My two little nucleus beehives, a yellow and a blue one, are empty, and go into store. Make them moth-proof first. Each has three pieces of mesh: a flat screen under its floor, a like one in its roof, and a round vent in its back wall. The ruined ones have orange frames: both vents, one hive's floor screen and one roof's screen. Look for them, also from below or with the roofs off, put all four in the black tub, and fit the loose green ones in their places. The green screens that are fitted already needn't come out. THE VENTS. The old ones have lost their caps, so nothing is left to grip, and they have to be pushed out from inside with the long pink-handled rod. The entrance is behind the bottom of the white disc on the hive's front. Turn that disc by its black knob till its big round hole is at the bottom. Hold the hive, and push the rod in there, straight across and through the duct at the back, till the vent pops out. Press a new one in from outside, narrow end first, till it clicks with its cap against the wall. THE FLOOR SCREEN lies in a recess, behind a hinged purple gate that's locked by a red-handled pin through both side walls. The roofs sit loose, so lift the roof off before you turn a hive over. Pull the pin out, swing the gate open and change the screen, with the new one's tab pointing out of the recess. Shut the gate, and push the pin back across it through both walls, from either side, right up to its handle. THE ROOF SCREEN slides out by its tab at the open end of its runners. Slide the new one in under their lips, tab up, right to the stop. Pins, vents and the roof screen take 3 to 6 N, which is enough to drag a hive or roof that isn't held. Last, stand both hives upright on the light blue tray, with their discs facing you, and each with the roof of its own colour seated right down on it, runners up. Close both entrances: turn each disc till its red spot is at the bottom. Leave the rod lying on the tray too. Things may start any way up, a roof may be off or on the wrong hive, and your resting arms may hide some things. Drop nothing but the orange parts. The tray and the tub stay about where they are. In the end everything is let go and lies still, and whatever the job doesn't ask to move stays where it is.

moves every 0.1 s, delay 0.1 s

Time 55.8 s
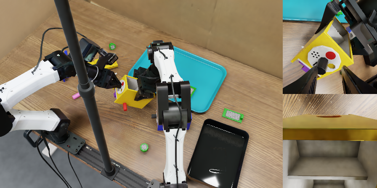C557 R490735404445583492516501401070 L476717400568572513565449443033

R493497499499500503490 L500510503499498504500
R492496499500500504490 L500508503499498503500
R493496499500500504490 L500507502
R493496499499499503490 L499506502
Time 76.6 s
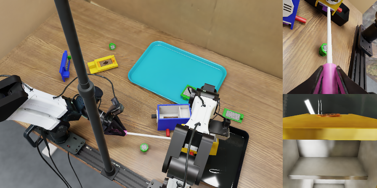C557 R551745357512599494487495401070 L482749366584540463489446417017

hold
hold
hold
R498496503500501504490 L504492505505499498490
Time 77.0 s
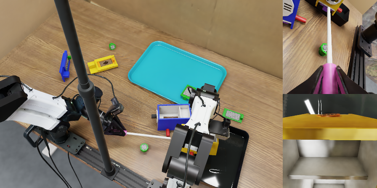C557 R551745357512599494487495401070 L482749366584540463489445417017

R495493507501501508490 L507483510509498496490
R494489508502502512490 L505476514510496497490
R495484512505502513490 L503471517510495497490
R494484510505502514490 L495464514508499497490
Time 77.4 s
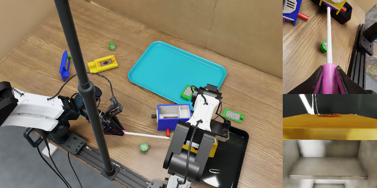C557 R549744356501600491485491402070 L480747366583545466494446416017

R493487507505501515490 L491461512507501496490
R494490506505500512490 L495463507507504493490
R498491507505499507490 L497464505506507493490
R500491508505499504490 L494470505502508498490
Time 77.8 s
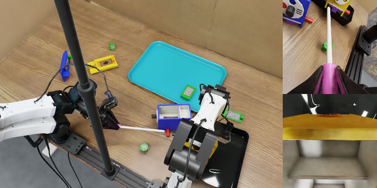C557 R548743355489599491484490402070 L476741369582548468498447415017

R502492508504500502490 L498474506503507496490
R502492508504500501490 L508475504505508493490
R502492508504500501490 L512478501505507494490
R502492508504500501490 L511482500503505495490
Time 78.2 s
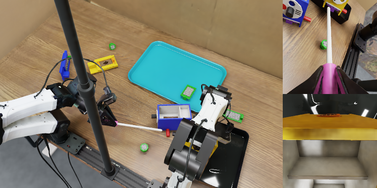C557 R548743355488599492484490402070 L475737370579549465496446416017

R502492508503500500490 L509487499502504496490
R501493507 L507492497501503497490
R500496504 L506495496499503498490
R499499502 L504498496498503499490
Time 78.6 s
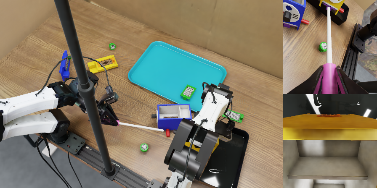C557 R549741357488599495484493402070 L476736370580548463493447416017

L503502495497502500490
L502502494498502500490
L501501494498502500490
L501500496
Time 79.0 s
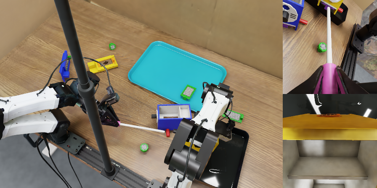C557 R549741357488599495484493402070 L477736369579548462493445417017

L502499498
L501499498
L501499498
L501499498
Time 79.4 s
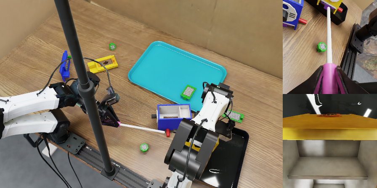C557 R549741357488599495484493402070 L477736369579548462493445417017

L501499498
hold
hold
hold
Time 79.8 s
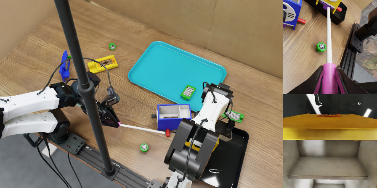C557 R549741357488599495484493402070 L477736368579548461492445417017

L502497500
L504494500500501498490
L506494500
L507493499
L507495498500500500490
L508496499
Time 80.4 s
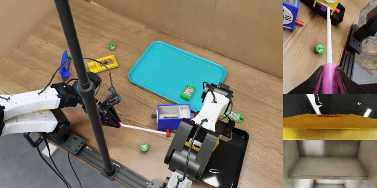C557 R549741357488599495484493402070 L479736367579546459489445417017

L507497501
L505497503500497502490
L504497504501497501490
L504497505501497501490
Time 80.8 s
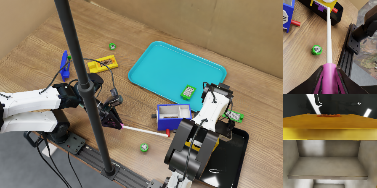C557 R549741357488599495484493402070 L480736366578547458490443418017

L503496505
L503496505
L503495505502498499490
L503495504
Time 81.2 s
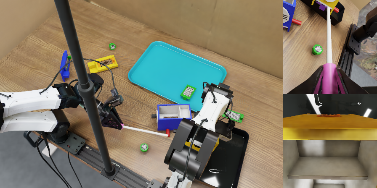C557 R549741357488599495484493402070 L480736366578547459491443418017

L503495503
L502495503
L502496502
L501498501
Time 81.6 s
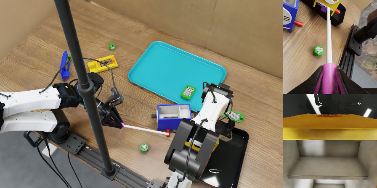C557 R549741357488599495484493402070 L480735367578547460492444418017

hold
hold
L503499500
L505500500
L507500499
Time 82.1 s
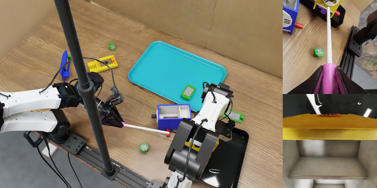C557 R549741357488599495484493402070 L481735367579547460491445417017

L507502499
L507502499
L507502499
L508501499
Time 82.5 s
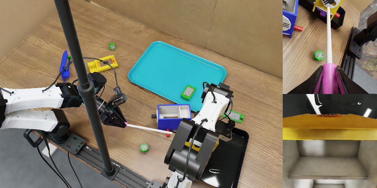C557 R549741357488599495484493402070 L484735367579547460491445417017

L508499499
L505499499
L505499499
L506499499
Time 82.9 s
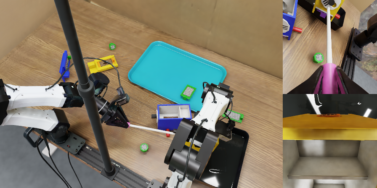C557 R549741357488599495484493402070 L486735367579547460491445417017

L505500499
L503501499
hold
hold
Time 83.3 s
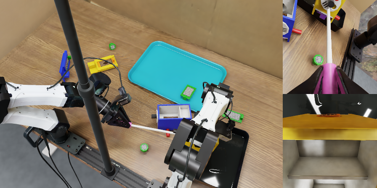C557 R549741357488599495484493402070 L487734366579547460491444417017

hold
hold
hold
hold
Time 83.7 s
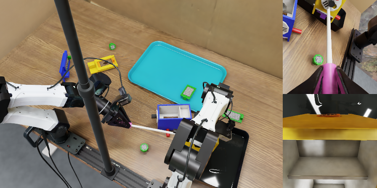C557 R549741357488599495484493402070 L487734366579547460492444417017

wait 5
L502500500
L505500499
L507501498
L507500499
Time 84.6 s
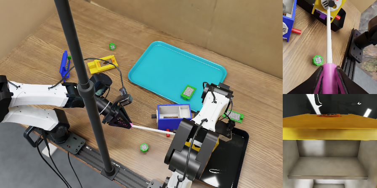C557 R549741357488599495484493402070 L489735366578547460491444417017

L507500499
L508499499
R497499502 L509499500
R495499503502500503490 L500500500500500500490
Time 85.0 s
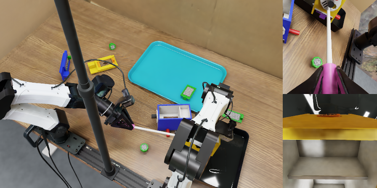C557 R551741356492599493484491402070 L491735365578547459491444418017

R493499504503500504490 L500500500
R492499504503500505490
R492499503503500504490
R492499503503500504490
R492499503502500504490 L493502501
R492499503502500504490 L486504501
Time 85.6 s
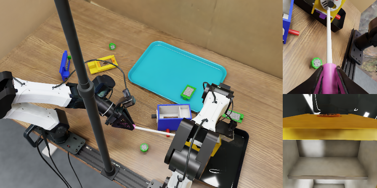C557 R551741356492599493483491402070 L491735365578548459491444418017

R493499503502500504490 L481504502
R496500502 L478504501
L478505501
R505501497498499496490 L479506500
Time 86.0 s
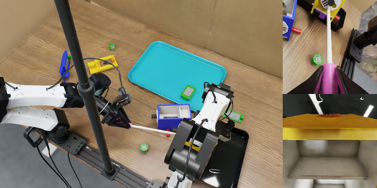C557 R547740358484599497483494402070 L487734366579548461493444417017

R508501495498499495490 L481506500
R508501495498499495490 L484507499
R507501496498499496490 L487506500500501499490
R505501496498499497490 L488505500
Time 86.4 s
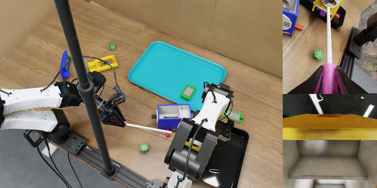C557 R547740358485599497483494402070 L483733367579547461492445417017

R504500497 L488504501500500500490
R502500498 L488504502
L491502502
L494501501
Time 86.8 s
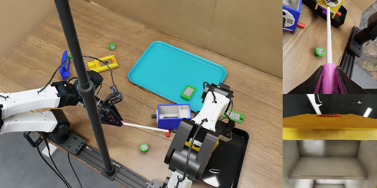C557 R548741357487599495484493402070 L480734368579548462494444417017

L496500499
L497500499
L497500499
L497500499
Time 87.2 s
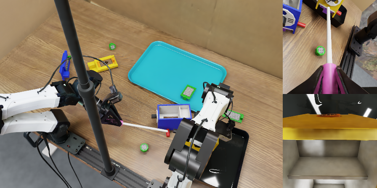C557 R548741357487599495484493401070 L479734368579548462493445417017

L497501499
L498502499
L498502499
L498503499
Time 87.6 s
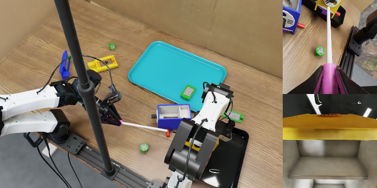C557 R548741357487599495484493401070 L479733368579547461492445417017

L499503499
L499503499
L499503499
L499503500
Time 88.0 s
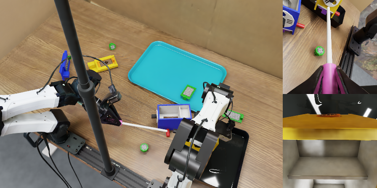C557 R548741357487599495484493401070 L479733368579547461491445417017

L500502500
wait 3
L502503503502500500490
L505506506503502499490
L506510510508505498490
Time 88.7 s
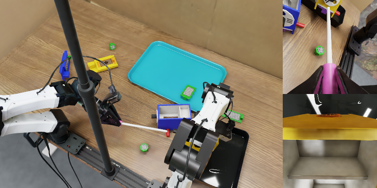C557 R548741357487599495484493401070 L479734368579547461491446417017

L506514512511508497490
L507515514515513494490
L509515516519516491490
L511513519521519488490
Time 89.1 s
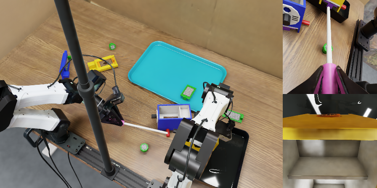C557 R548741357487599495484493401070 L480741372576551459486451414017

L514508521523520485490
L516506522524520482490
L515507522523520482490
L514510521522520482490
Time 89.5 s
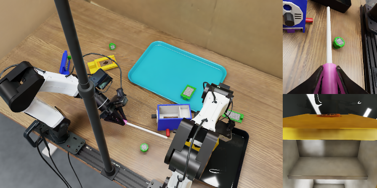C557 R548741357487599495484493401070 L482750378572553454466469411017

L515510522521519482490
L513504516516515485490
L511504513513511487490
L510505511511509488490
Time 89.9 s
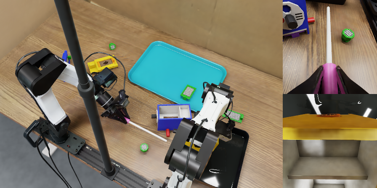C557 R548741357487599495484493401070 L485755382570552451450487414017

L508508510508507490490
L507504509506506492490
L507502507504504494490
L507501507504503494490
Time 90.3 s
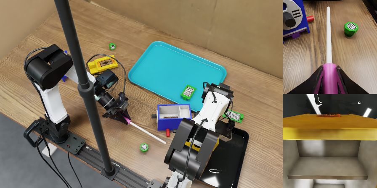C557 R548741357487599495484493401070 L485759383570551450445493417017

L506503505502502496490
L505504504501501497490
L504505504501501497490
L503504502
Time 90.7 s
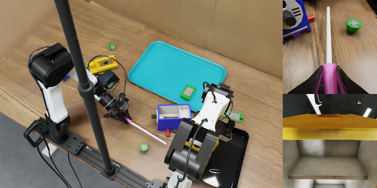C557 R548741357487599495484493401070 L486761384571551451444497417017

L502503501
L502501501
hold
hold
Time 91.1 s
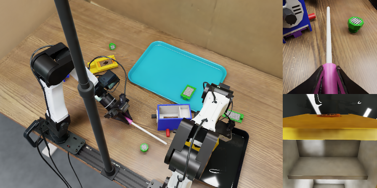C557 R548741357487599495484493401070 L486762385571551451444498417017

L501499501
hold
L502498501
L502498501
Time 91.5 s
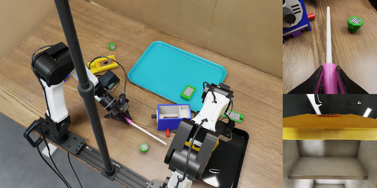C557 R548741357487599495484493401070 L486762385571550450443498418017

L502498502
L502499502
L502499502
L502499502
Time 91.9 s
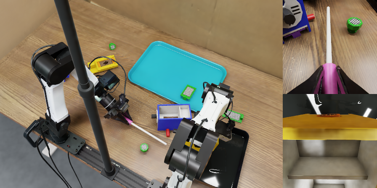C557 R548741357487599495484493401070 L486762384571549450443498418017

L501499502
hold
hold
hold
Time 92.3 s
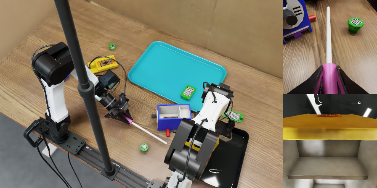C557 R548741357487599495484493401070 L487762385571549450443498418017

hold
R494495504500502500490 L500502500
R489490509501504501490 L500504500
R487483513502507502490 L500509500500500499490
R488478515503510503490 L500512499
R490479513503510503490 L498514497
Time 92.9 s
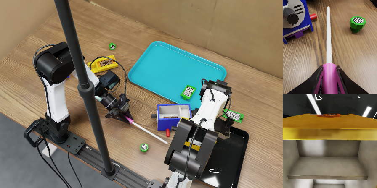C557 R546736359486599495481492402070 L488764386572549451443501418017

R492482512503508503490 L497514495
R494489508502505503490 L496511494
R496494506502503502490 L495509493498501502490
R496498504 L495506493
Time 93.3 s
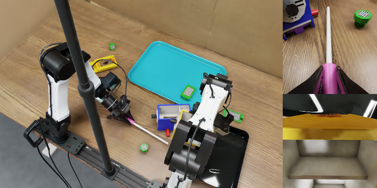C557 R545732362484599498475494403070 L488767386572549451443501418017

R497499503 L495504494
R497499503 L496503495498501501529
R497499502 L496502495498500501529
R497499502 L496502495498500501521
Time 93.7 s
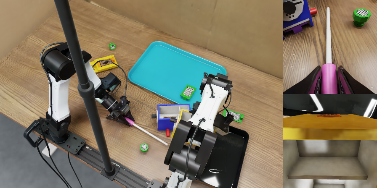C557 R544732362483599499474494404070 L488767386572548450443501418045

R498499502 L496502496
L497502497
L498501499
L503493505502500499500
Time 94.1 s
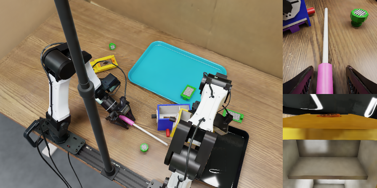C557 R544732362483598499474495404070 L487767385572548449443500418045

L508485512504500498500
L507477514505500497500
L507471516507500496500
L506464514505498496500
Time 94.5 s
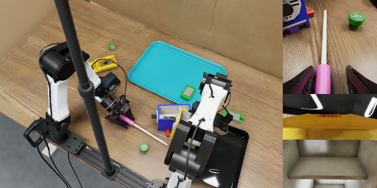C557 R544731362483598499474495404070 L486763385571548448443496418045

L506459511502496496500
L509458499498495495500
L511458487493494495500
L508470483491495497500
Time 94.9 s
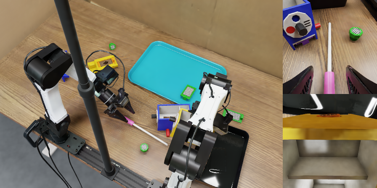C557 R544731362483598499474495404070 L488752387576545453447502415045

L511472480486491500506
L518469483485486500506
L516472486484487501500
L515474486480485504500
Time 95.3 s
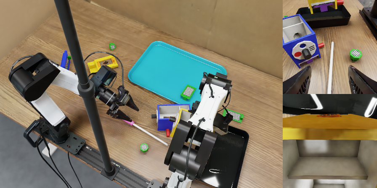C557 R544731362483598499474495404070 L492743382582536455452502412051

L516475487478484503500
L516473488481485502500
L517472489479484502506
L520471490479483501506
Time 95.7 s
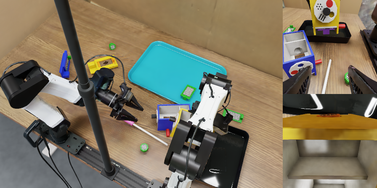C557 R544731362483598499474495404070 L498732376588525460462488408054

L519473492482483501500
L522477497484484501500
L524478501488486499500
L525478503491488498500
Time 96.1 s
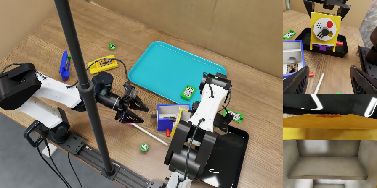C557 R544731362483598499474495404070 L503726372591520465469476408056

L525479505493489498500
L521478506496491497500
L518485504498493497500
L516490502499494497500
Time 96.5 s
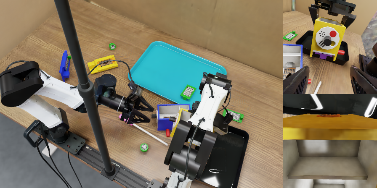C557 R544731362483598499474495404070 L508723371594518470476470408056

L516493500500495498500
L515493500500496498500
L514490501501496497500
L513490502501496497500
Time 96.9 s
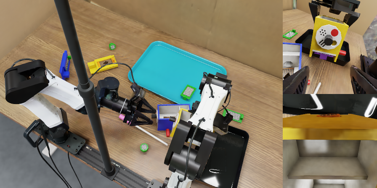C557 R544731362483598499474495404070 L510726370594520471478468408056

L512492503501497497500
L511491503500497497500
L510490503500497497500
L509486503501497497500
